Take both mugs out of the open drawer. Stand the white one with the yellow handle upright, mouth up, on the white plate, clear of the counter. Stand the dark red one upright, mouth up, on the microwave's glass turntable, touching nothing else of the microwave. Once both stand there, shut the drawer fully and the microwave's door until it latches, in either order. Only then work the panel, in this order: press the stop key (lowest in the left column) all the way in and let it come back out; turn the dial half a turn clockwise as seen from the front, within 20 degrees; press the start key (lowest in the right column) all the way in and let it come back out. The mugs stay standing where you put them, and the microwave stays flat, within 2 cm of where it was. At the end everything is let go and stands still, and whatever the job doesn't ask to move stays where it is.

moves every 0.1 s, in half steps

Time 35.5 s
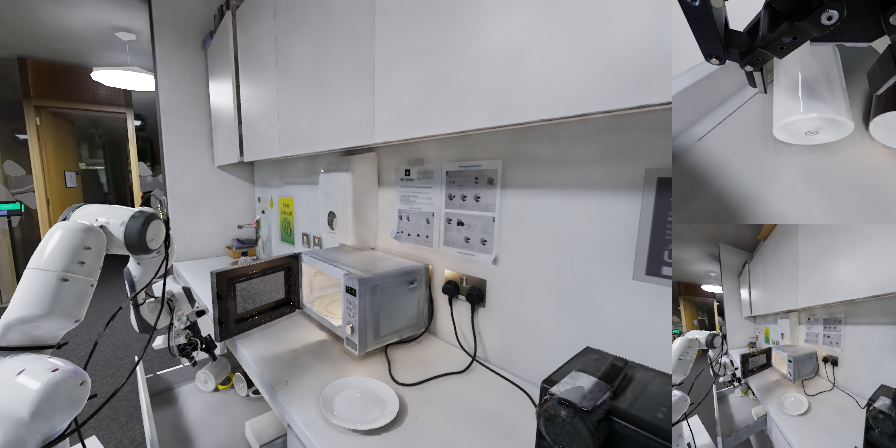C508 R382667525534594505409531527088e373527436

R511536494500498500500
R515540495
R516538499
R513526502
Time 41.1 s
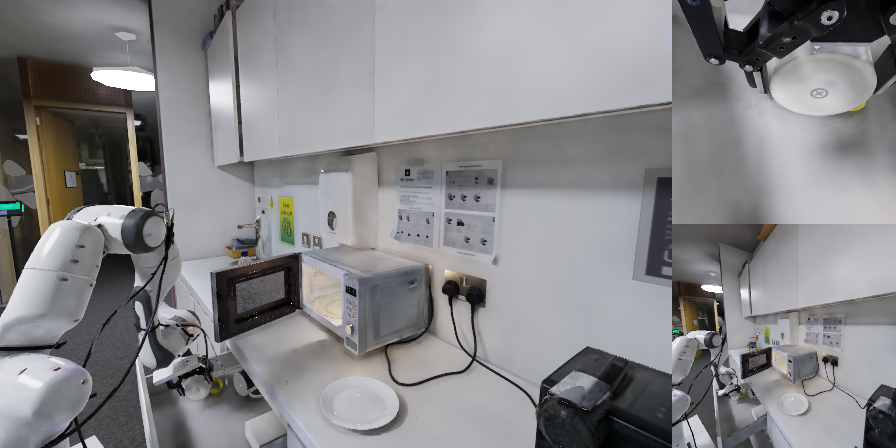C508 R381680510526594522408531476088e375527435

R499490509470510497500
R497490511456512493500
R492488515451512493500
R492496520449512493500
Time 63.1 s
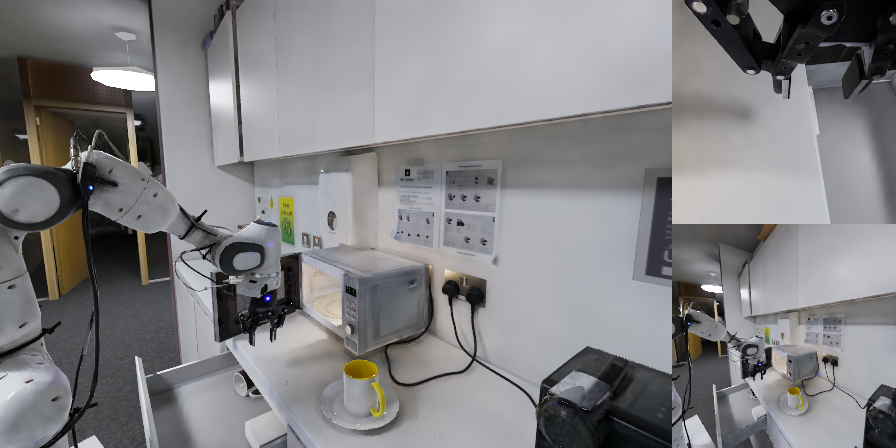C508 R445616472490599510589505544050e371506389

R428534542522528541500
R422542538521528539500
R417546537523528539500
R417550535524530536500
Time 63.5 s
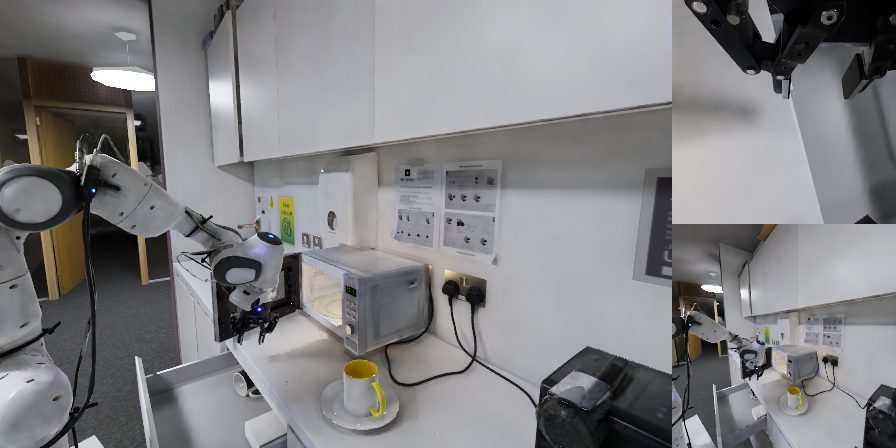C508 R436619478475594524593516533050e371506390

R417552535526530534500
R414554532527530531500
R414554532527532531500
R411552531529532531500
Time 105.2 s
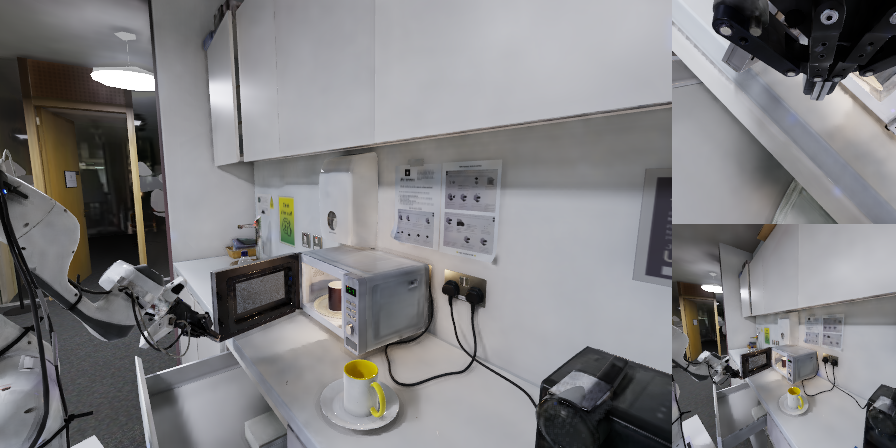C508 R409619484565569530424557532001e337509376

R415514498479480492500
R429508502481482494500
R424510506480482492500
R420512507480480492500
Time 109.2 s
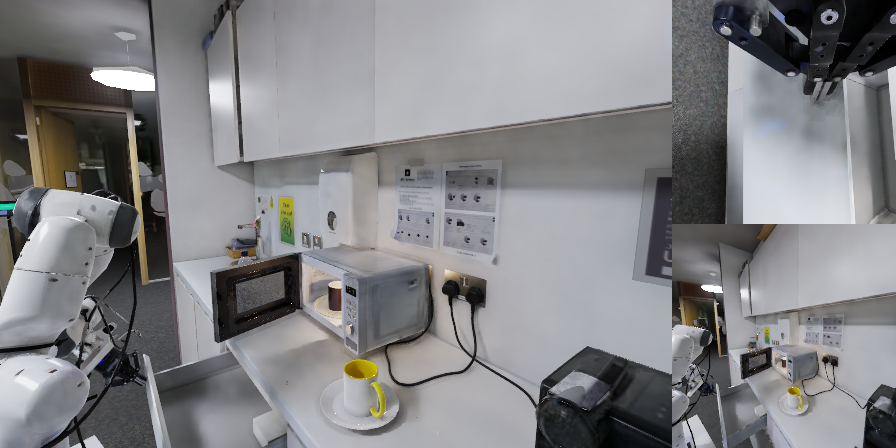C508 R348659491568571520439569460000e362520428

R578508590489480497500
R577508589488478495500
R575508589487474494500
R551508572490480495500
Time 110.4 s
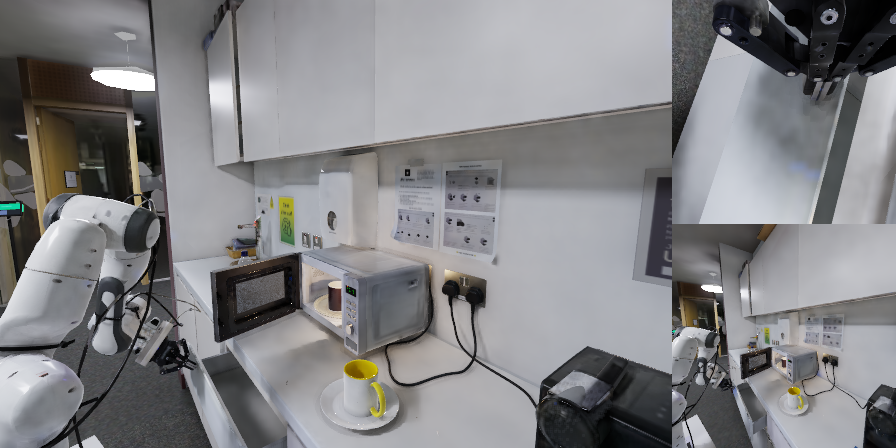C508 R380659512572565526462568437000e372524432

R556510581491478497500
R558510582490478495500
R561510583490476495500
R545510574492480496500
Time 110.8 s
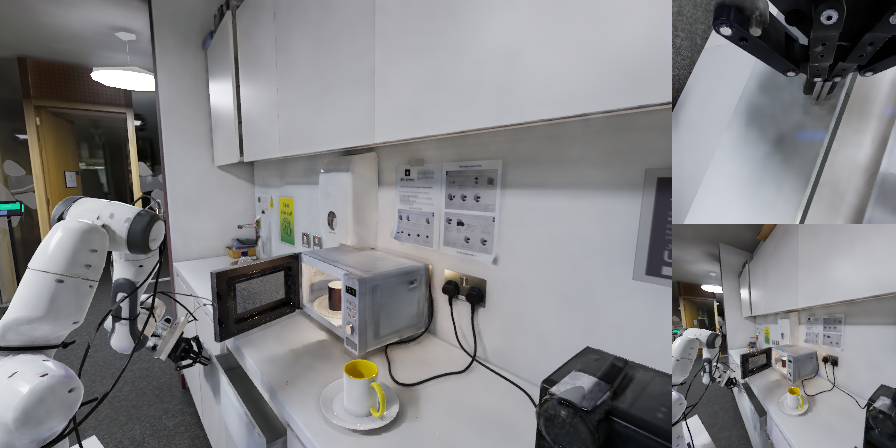C508 R388659517572563527468566432000e374525433

R542510572496484499500
R537510568496488501500
R534510565497490503500
R525512559497490503500
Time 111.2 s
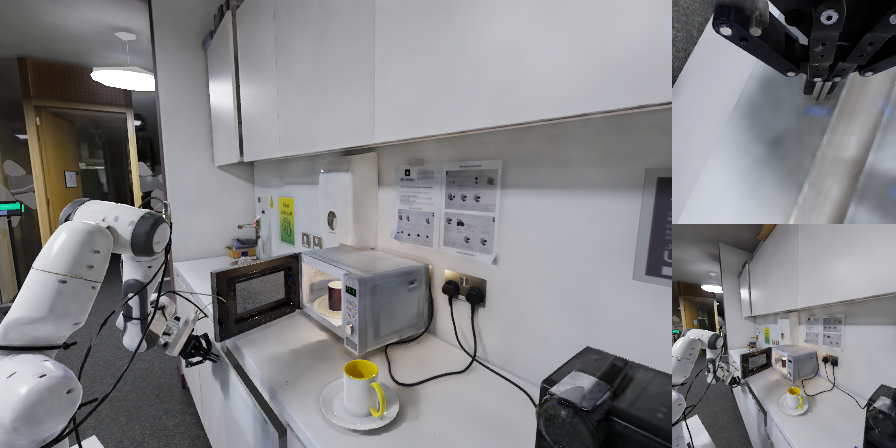C508 R395658522573563528471565430001e377526434

R523512558499490504500
R520512555499490504500
R519512553499492504500
R514512548499492503500
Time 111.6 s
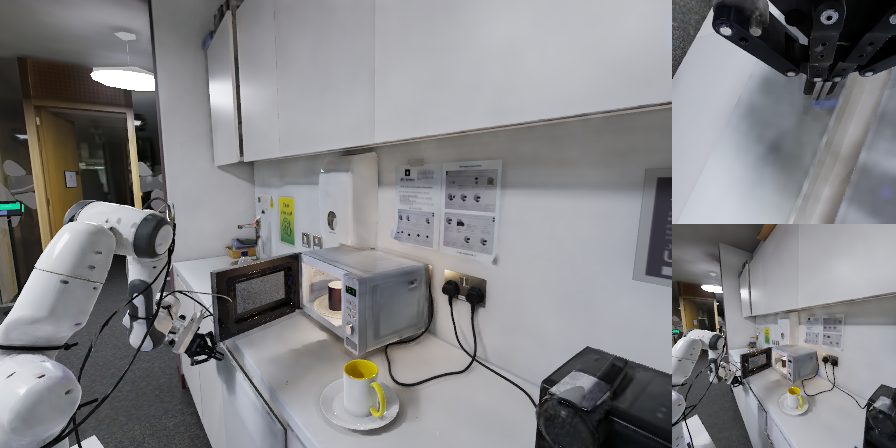C508 R398658525572563528471565430000e378527434

R514512548499492503500
R514512548499490503500
R515512548499490503500
R517512547499490504500
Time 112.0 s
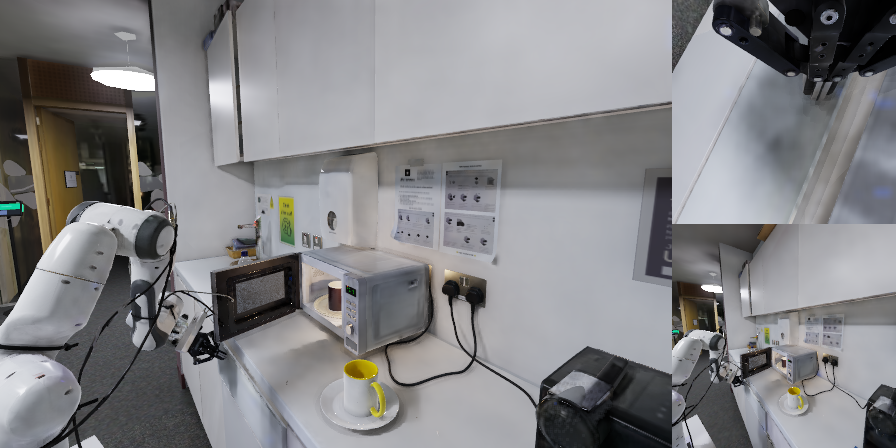C508 R400658526573563528471565430000e379528435

R512512544499492504500
R509512541499492504500
R506512538499492503500
R503512537499492503500
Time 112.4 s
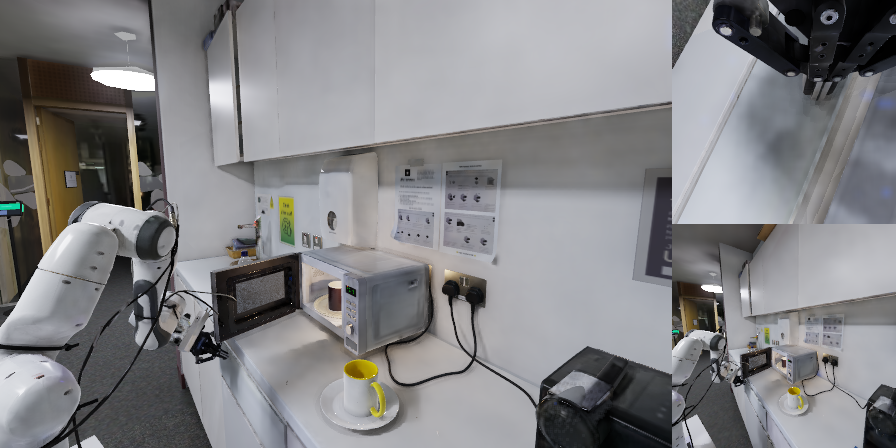C508 R401658527572563528471565430000e380528435

R502512537499490503500
R501512535499492503500
R502512533501492502500
R504510524
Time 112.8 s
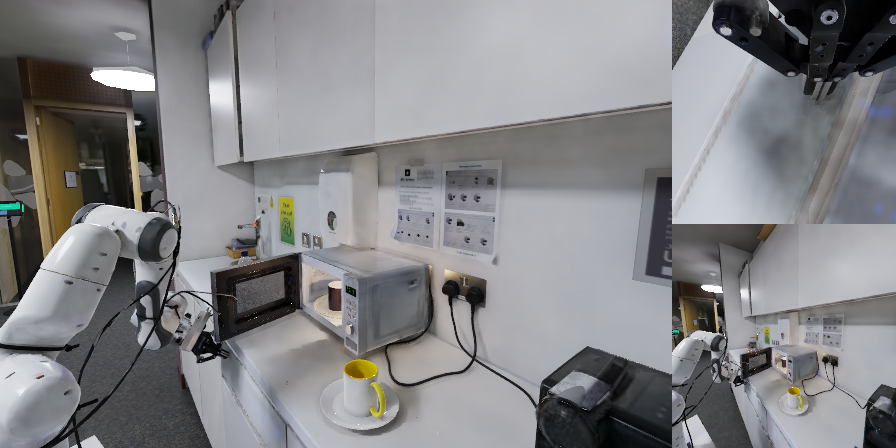C508 R401659529571564529472565429000e380529436

R500500500500500500500
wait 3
R475500483
R451500465
R441500460
R429458443487500492500
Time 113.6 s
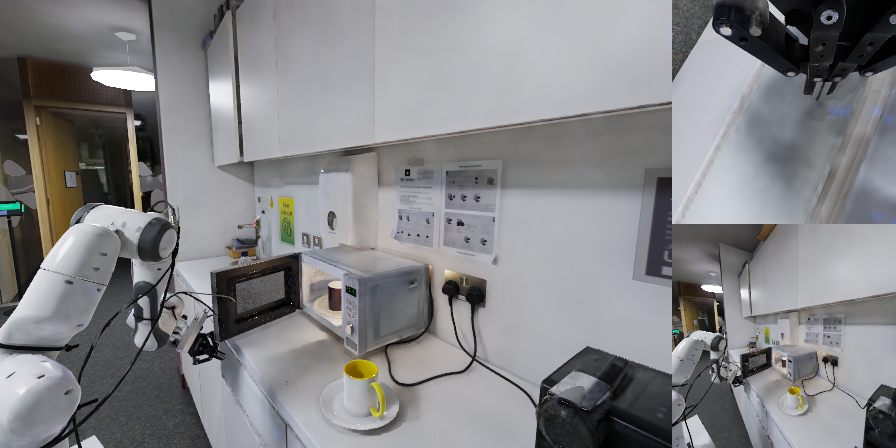C508 R396660528570564530473563428001e379529436

R430414432475500481500
R436376424464498472500
R442354418458494467500
R459354412455494464500
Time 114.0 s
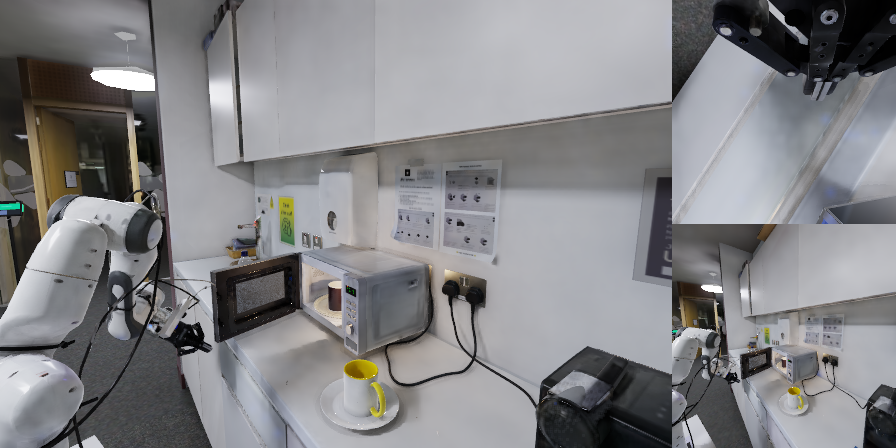C508 R387647522577561520480553418001e372523431

R472362408453494465500
R489372413452494467500
R498380421452496469500
R511382442457496470500
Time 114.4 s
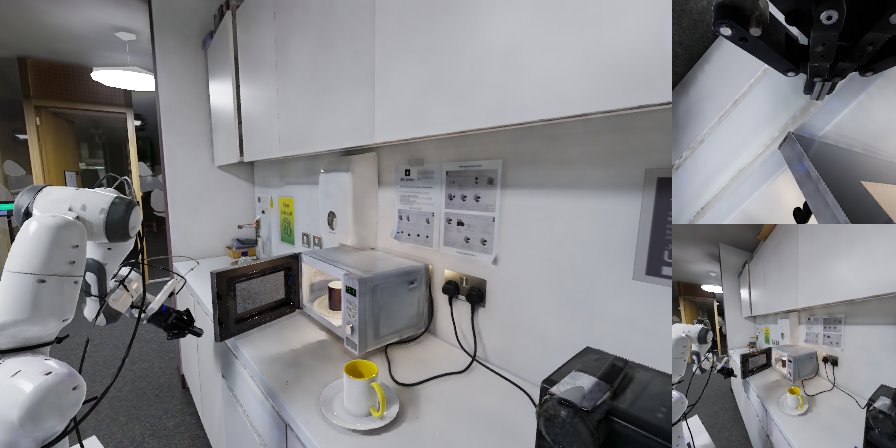C508 R386628514585551511491535407001e365517423

R519384462460496473500
R535384497465498476500
R546384525469500481500
R556392543472500484500
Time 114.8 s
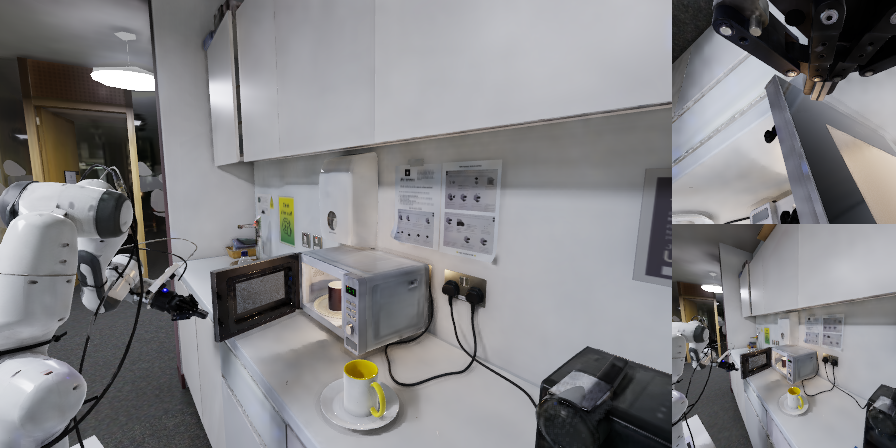C508 R391612515591541505497520402001e364515420

R563400553475500487500
R557428534480500490500
R546454512485500492500
R532480490487498494500
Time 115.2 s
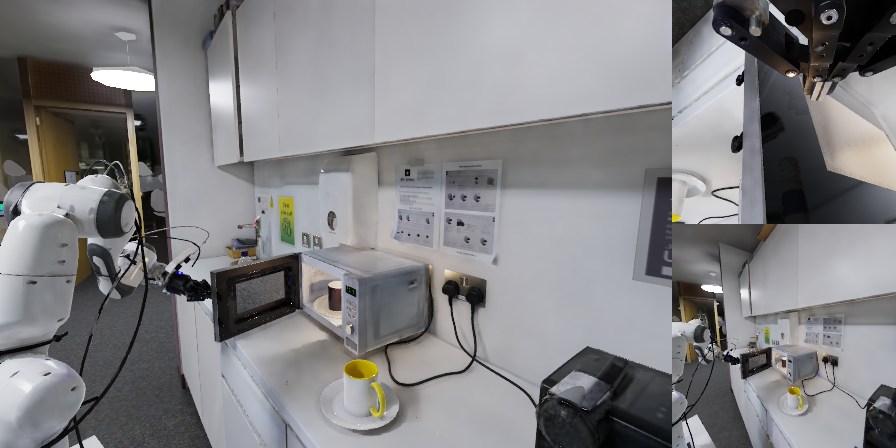C508 R400601521592538502498512401001e365515420

R524492476488496495500
R528494464486492494500
R536494450481488494500
R552494439473482494500
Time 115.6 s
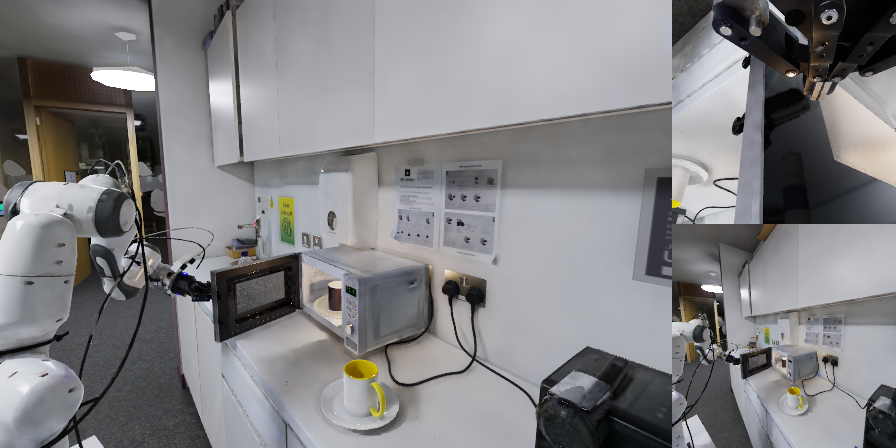C508 R406601519593537501500503400001e366514418

R565492428466476492500
R552488439475480493500
R554488434472480492500
R556488433468478492500
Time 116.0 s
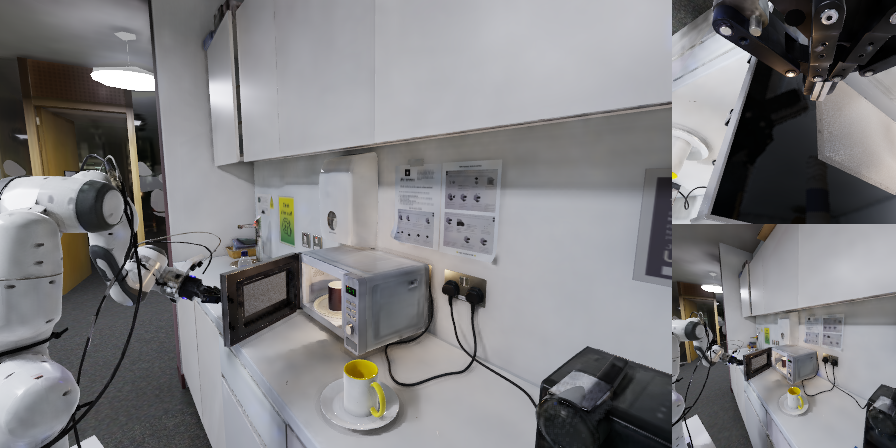C508 R415601512594535504509488401001e365511411

R550490440470478493500
R560492439468478492500
R567492440465476490500
R558494445470480491500
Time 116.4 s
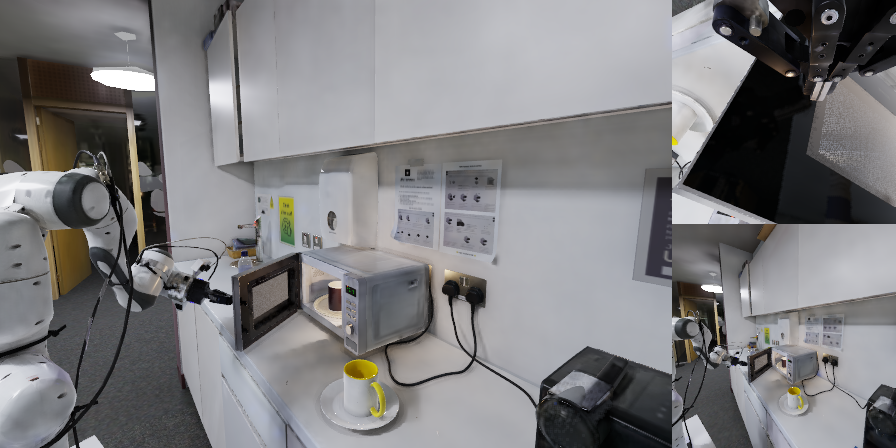C508 R424601507594533508517474405001e363509405

R563494448468480492500
R567494449465478490500
R557494456470480491500
R564496458468480492500
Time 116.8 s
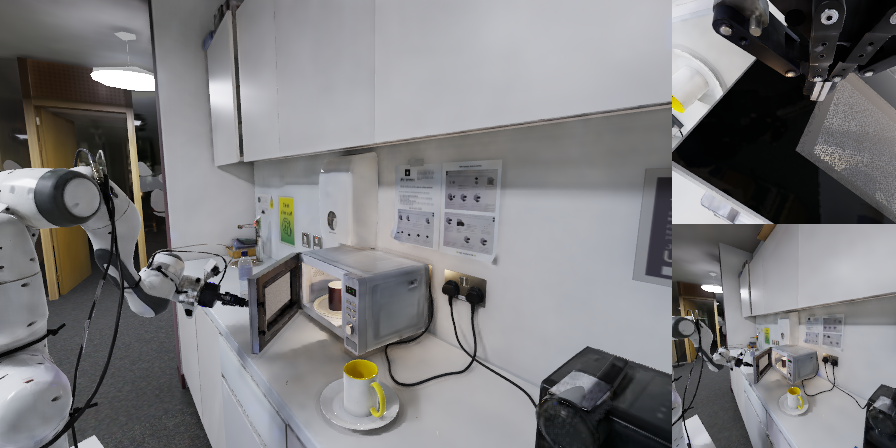C508 R437600502595530512525456414001e363508400

R569496461465478490500
R557498467470480491500
R565498468468482492500
R569498471465480490500
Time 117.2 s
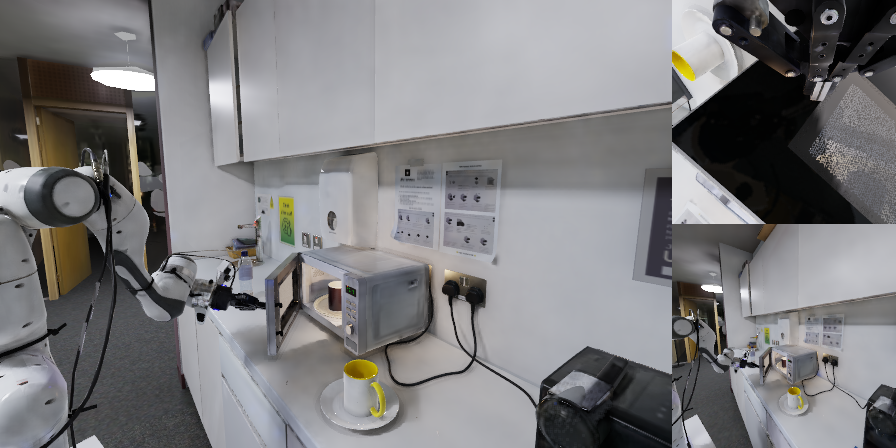C508 R447600499595528516529443423001e364507399

R558498477468482492500
R565500481468482492500
R570502488465482490500
R556506492470484491500
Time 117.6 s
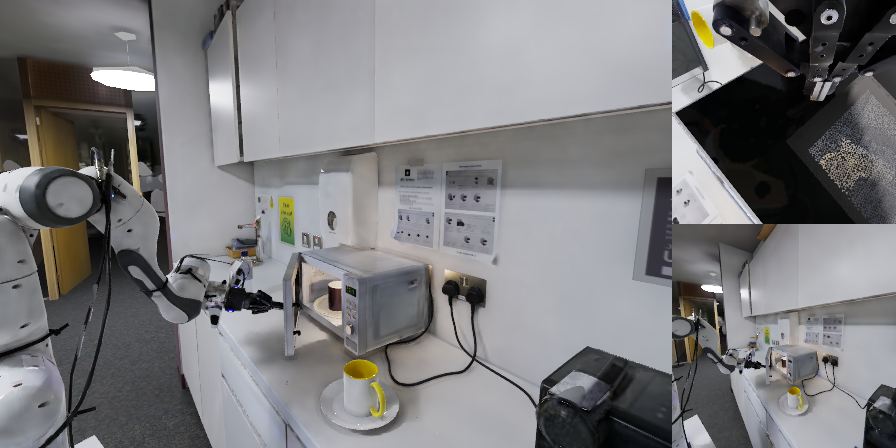C508 R460599496595524520532428438001e367507398

R565508500468482492500
R573512510463482491500
R566512514468484493500
R574514520468484492500
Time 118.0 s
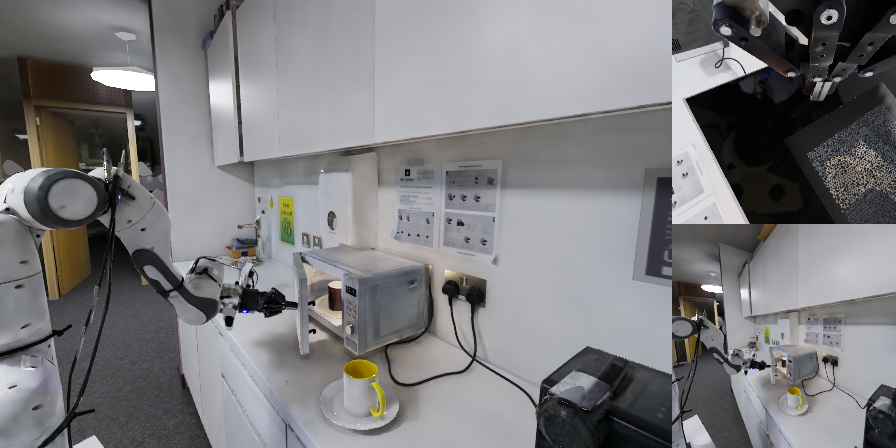C508 R470598496595522524531417454001e371508399

R579514529465482490500
R566514529470484491500
R572516534468484492500
R576516539465484490500
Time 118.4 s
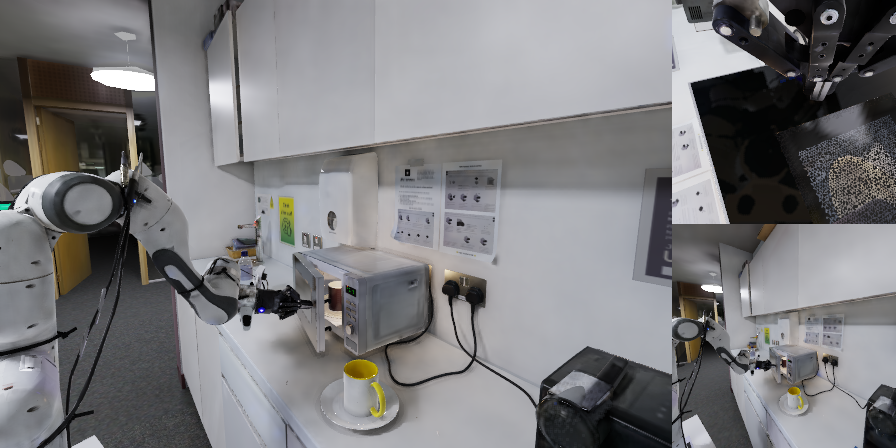C508 R481598498594519527527408470001e377510403

R564516534472486492500
R565516538480490496500
R564516540487492500500
R553514542492494502500
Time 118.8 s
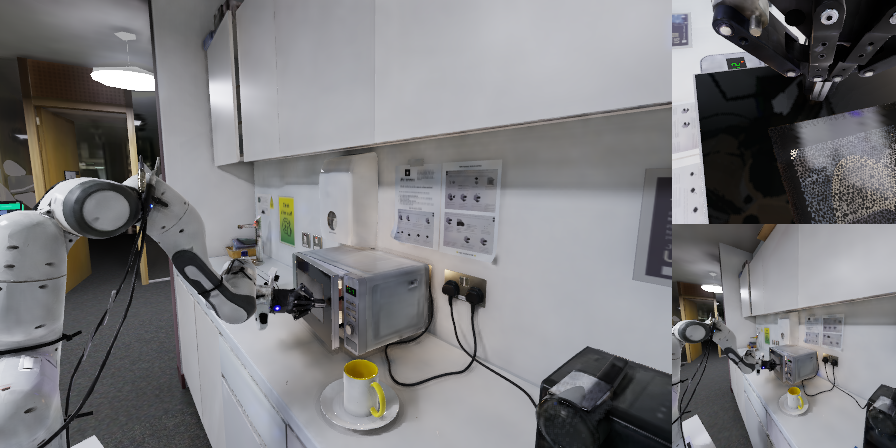C508 R491598502594519529525405481001e383512406

R544514538497496503500
R534514535
R528514533
R526514534
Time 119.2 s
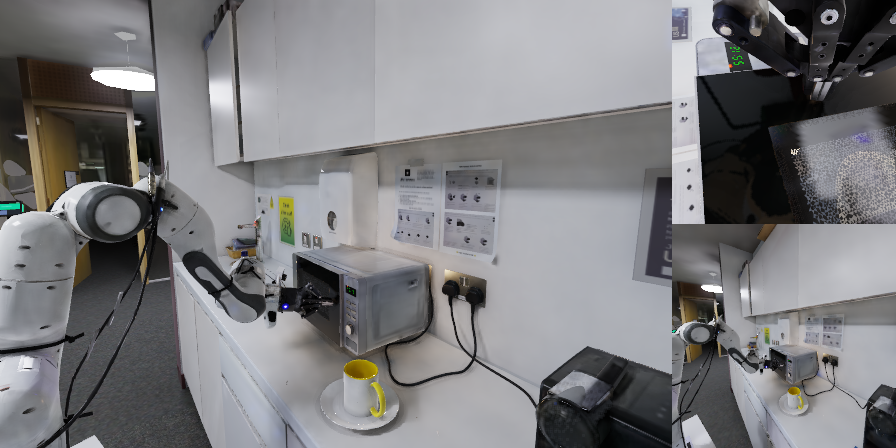C508 R496598504594519529524405482001e387514408

R531514536
R526514534
R521514531e519516525
R491514511e497502509
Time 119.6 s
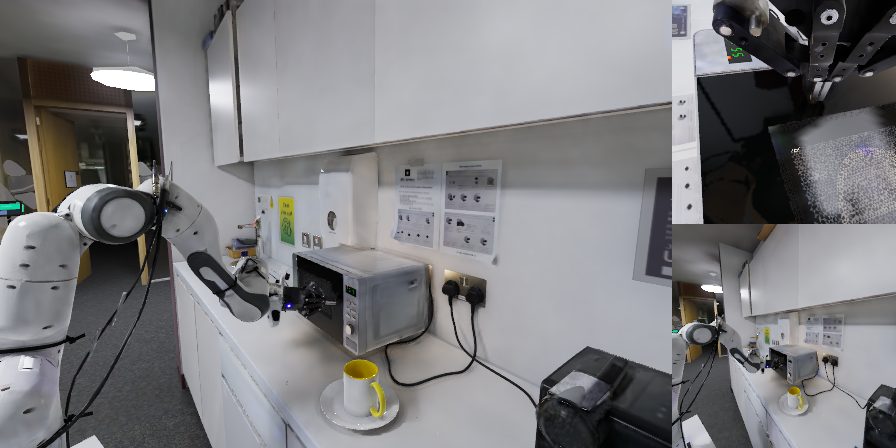C508 R498599505594519529525405482001e388515409

R461514491
R454512488
R466518460496490495500
R480518433495484485500
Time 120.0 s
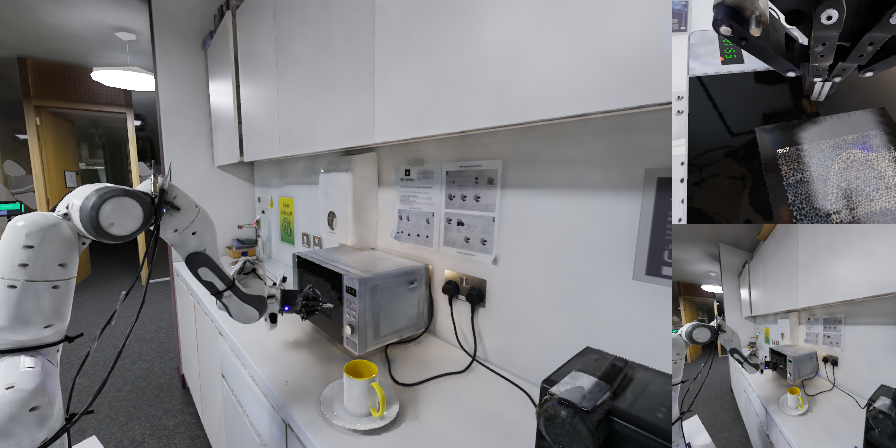C508 R496601504593519532524404486001e387515409

R492516418496484480500
R505516418496486480500
R506510433498488482500
R507506449499488484500
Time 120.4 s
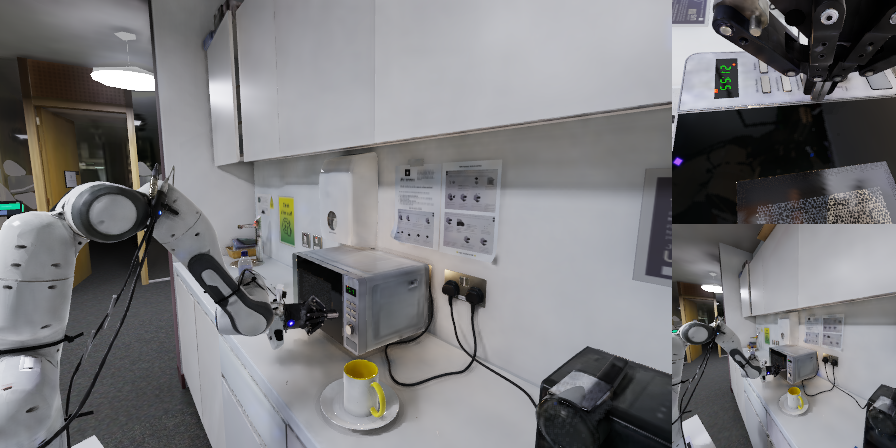C508 R500604494592511538515401493001e388514407

R504504461502488487500
R499504471503490491500
R499502484504494494500
R500502494505496496500
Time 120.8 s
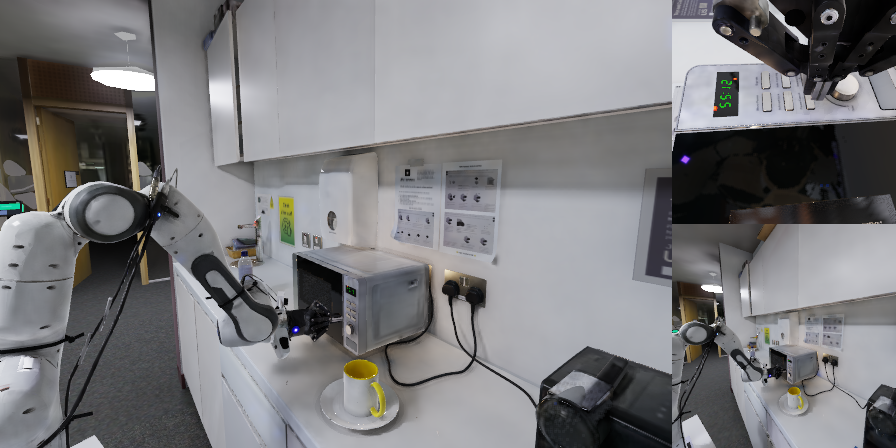C508 R503605489591507541510401496001e389514406

R503504501505496496500
R506506504505496496500
R510508505506496498500
R513508506506496498500
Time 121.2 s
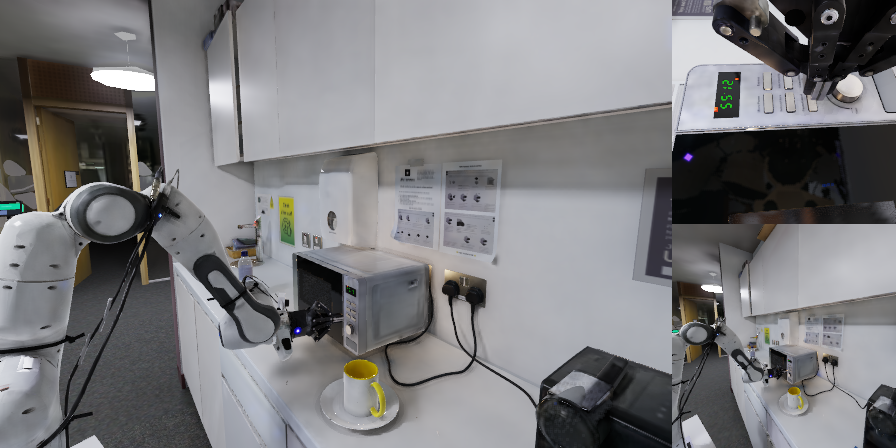C508 R504605489590506542508400497001e389514406

R509508508506496500500
R504506507506498500500
R501506508506498500500
R497506509506498500500
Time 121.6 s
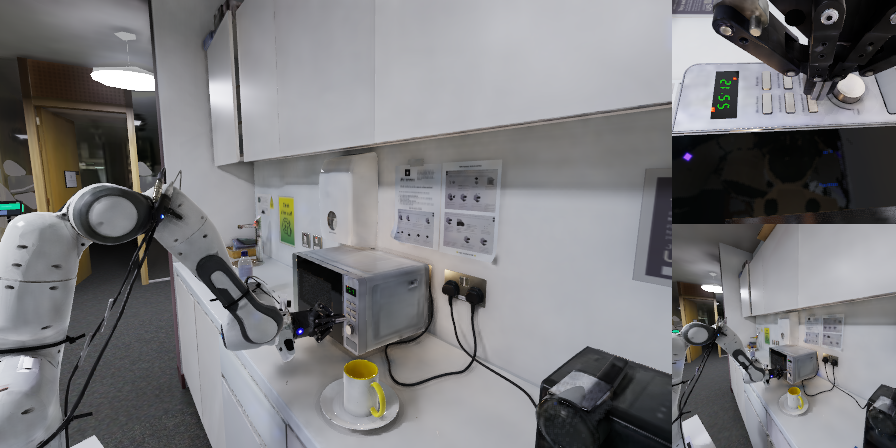C508 R505605489590505543507400497001e390515407

R496504508506498500500
R496504508507498502500
R496504508507498502500
R496504506
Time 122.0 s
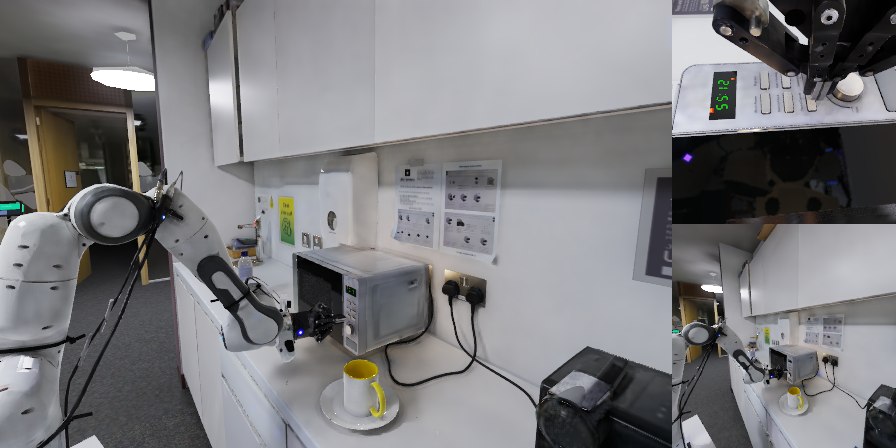C508 R505605489590505543508400495001e391515407

R496502506
R496500506
R497500503
hold
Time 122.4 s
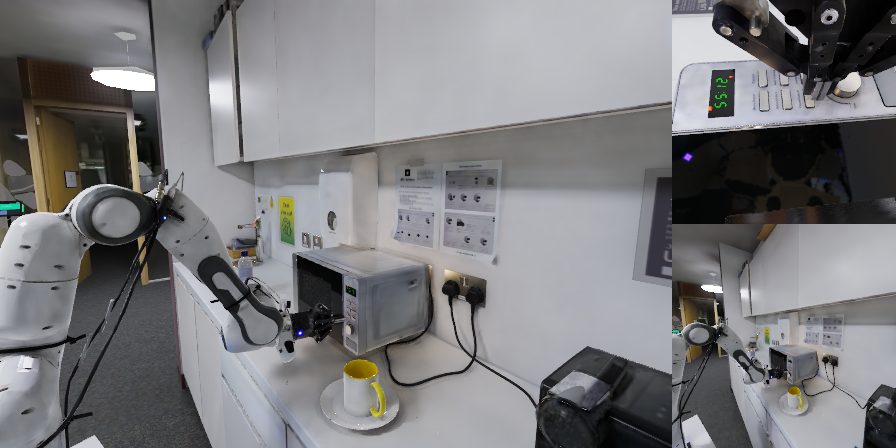C508 R505606490590505544508401494001e391515407

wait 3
R505496503
R511494507
R511494507
R511498507
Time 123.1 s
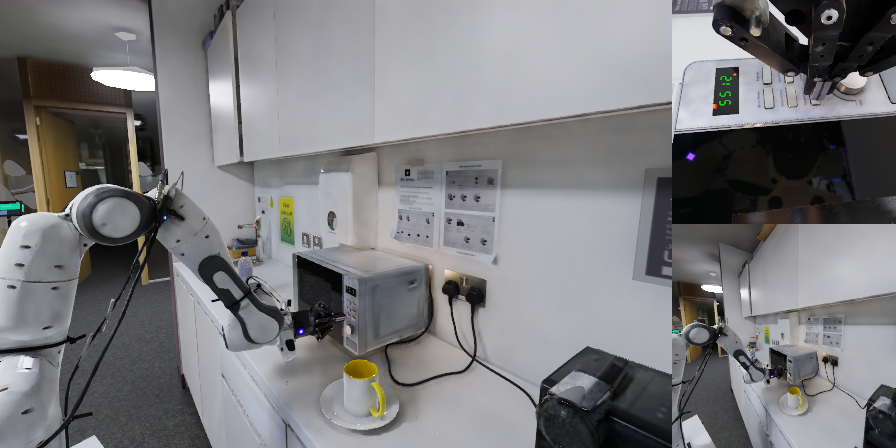C508 R505604491590504544507400493001e391515407

R511502507
R510504505
R512506505
R512506505
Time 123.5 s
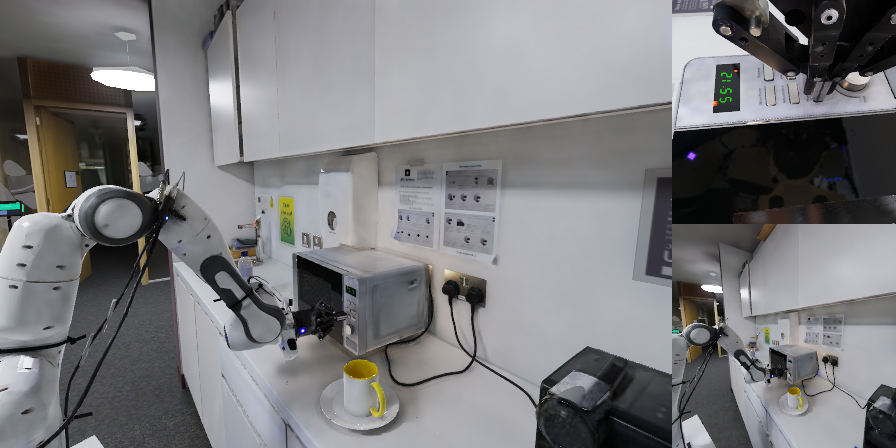C508 R506604491590503544507400493001e392516408

R510506505
R511506503
R511506503
R512506505
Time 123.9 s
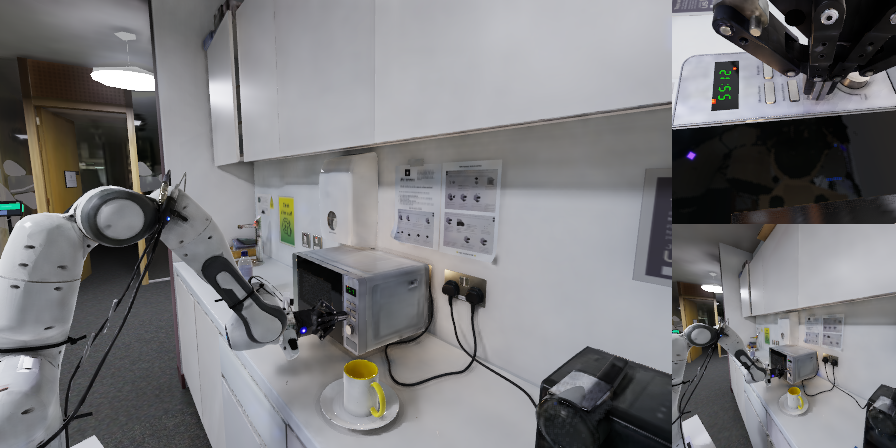C508 R507604492590503544507401493001e392516408

R514506506
R514506506
R514506504
R514506504
R514506504
R514506504
R514506504
R514506504
R514506504
R491506490
R467506475
R470526459496502501540
R475540449496502501540
R482534451498500501540
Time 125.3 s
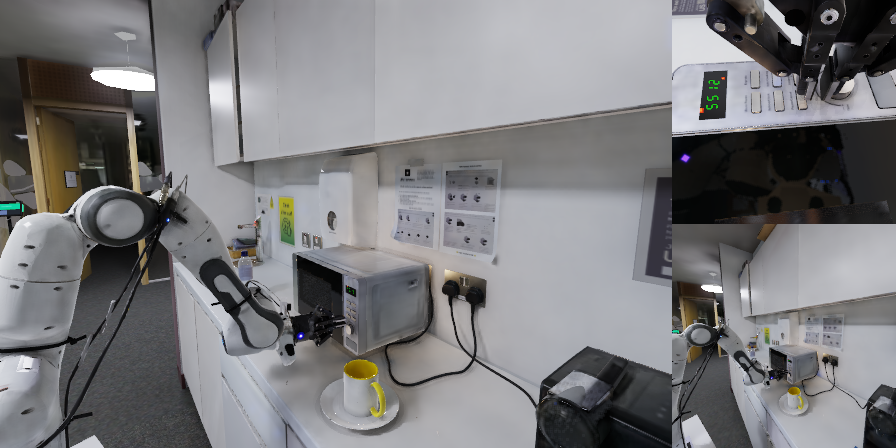C508 R505608490590504544508400494012e392516408

R490536463498500501533
R496534476500500500524
R499530485500502500516
R506524494500502500508
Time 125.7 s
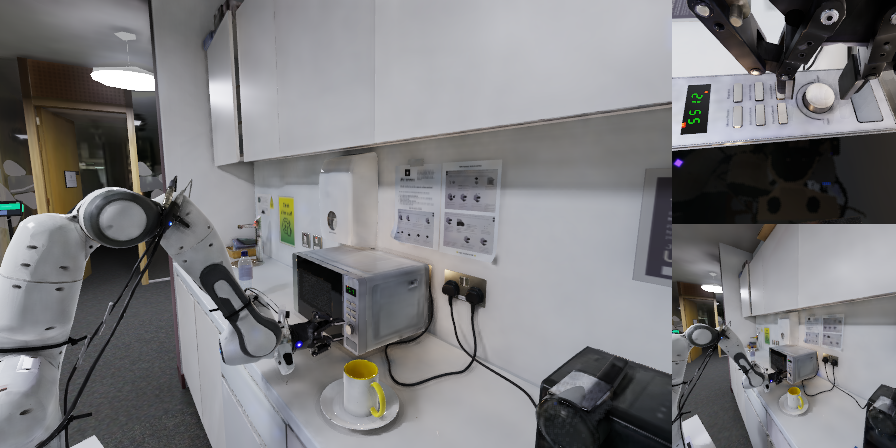C508 R504612486590504544508400494045e393517408

R512514498
R516506503
R521500506
R518500505
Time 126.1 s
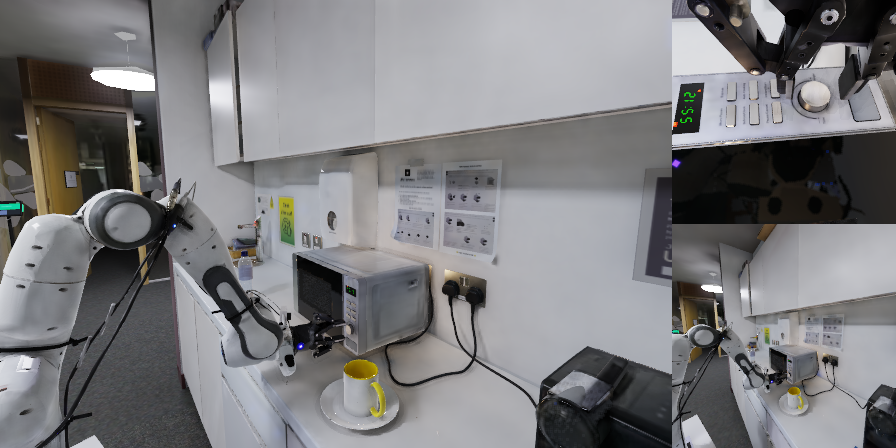C508 R506613487590504544507400494045e395518409

R520504504
R521506506
R518506503e502508514
R517506501e501506515
